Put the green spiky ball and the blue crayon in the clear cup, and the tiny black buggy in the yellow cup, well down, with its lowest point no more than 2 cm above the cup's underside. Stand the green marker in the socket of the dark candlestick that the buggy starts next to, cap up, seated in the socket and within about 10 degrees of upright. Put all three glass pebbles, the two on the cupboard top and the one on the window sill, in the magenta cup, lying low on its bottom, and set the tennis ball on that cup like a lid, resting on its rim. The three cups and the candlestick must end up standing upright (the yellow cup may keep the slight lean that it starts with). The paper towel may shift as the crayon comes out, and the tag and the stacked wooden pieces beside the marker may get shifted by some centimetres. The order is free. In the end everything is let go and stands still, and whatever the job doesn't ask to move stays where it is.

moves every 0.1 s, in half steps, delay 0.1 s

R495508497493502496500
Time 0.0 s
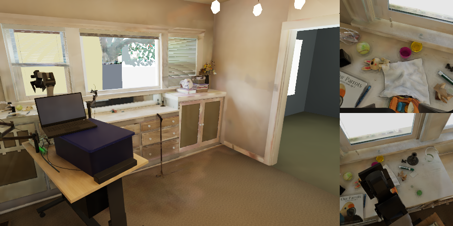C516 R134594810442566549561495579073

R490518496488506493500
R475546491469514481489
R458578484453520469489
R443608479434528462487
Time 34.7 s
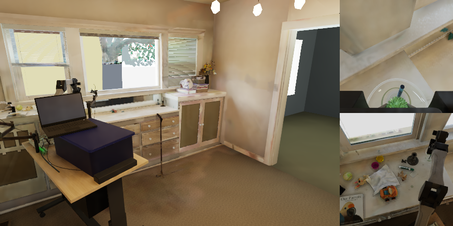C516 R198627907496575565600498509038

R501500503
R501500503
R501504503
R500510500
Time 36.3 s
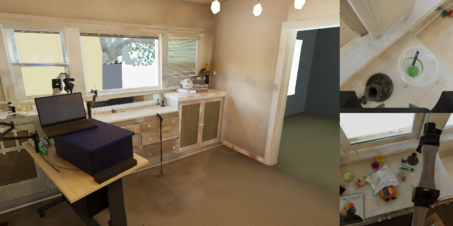C516 R180613886506586550599501488041

R442574419470566510500
R442604438478558510500
R457614436480542506500
R471584444491530504500
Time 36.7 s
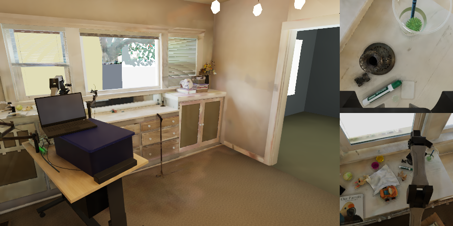C516 R170628871513595528592498461041

R482536468505520503500
R492508479508514503500
R499490490508510503500
R504488493504508500500
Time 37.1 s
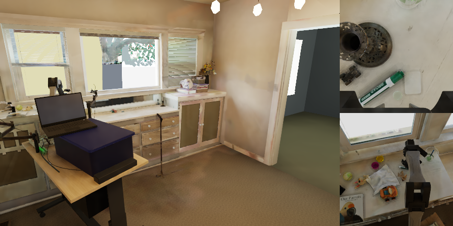C516 R166639865514596524589498454041

R505488496503508499500
R505490496503506499500
R505490496504506498500
R505490496504504498500
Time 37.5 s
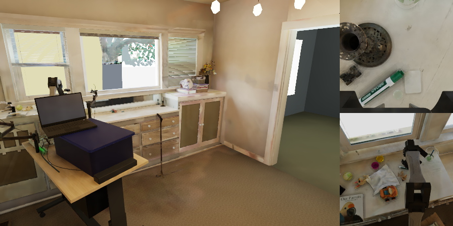C516 R166638865514596525588499453041

R506490494
R504492498
R500494500
hold
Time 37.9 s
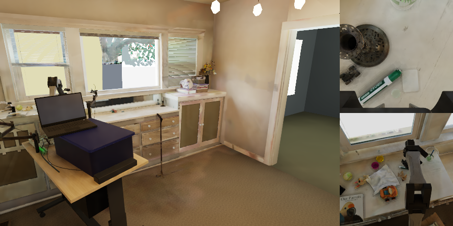C516 R167637865515595526587499452041

hold
hold
hold
hold
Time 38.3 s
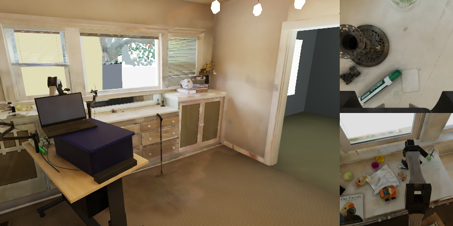C516 R166637864516595526587499451041

hold
R501516498
R499530497
R500550493
R501560491
R501552491
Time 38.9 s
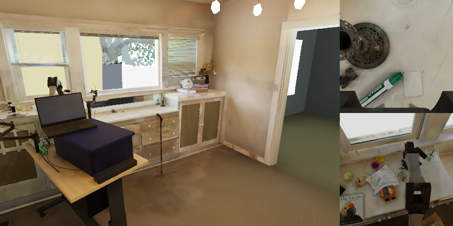C516 R166643865515595527587500452041

R501540494
R499522497
R499514497
R500512496
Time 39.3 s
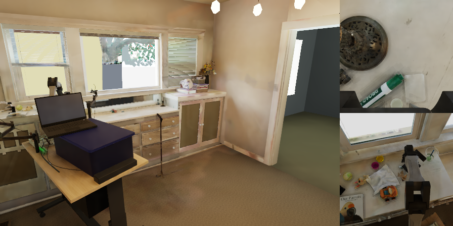C516 R166647864515595527588500452041

R501510498
R501508498
R500508500
R500508500
R500508500
R500508500
R500508500
R500508500
R500508500
R500506500
R500506500
R500506500
R500504500
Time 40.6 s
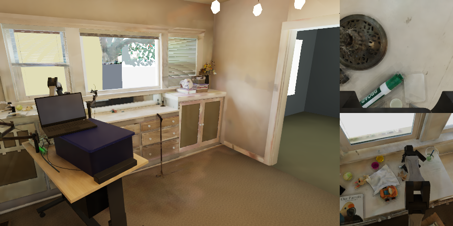C516 R166648864515595526588499452041

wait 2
R499504502
R499510502
R499512502
R500510500500500500469
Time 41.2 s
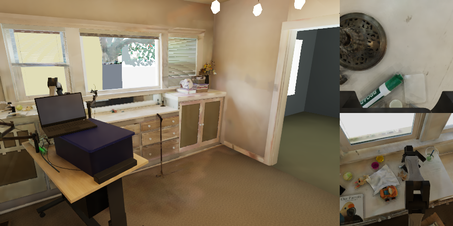C516 R166649864516595526588499452041

R500510500499500502469
R502510497497500501483
R502510497497500501494
R502510497497500501494
